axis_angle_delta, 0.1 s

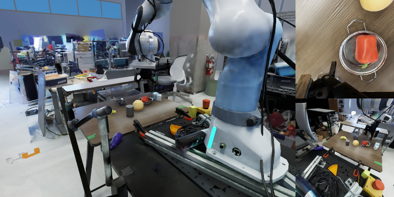R 635 -88 109, -1 0 -100, 70 72 -1, 88. Camera -251 462 416, 79 -50 -34, -54 -84 0

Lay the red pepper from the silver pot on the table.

position: 0.5 -0.1 0.2; rotation: -0.20 -0.34 -0.92 0.4
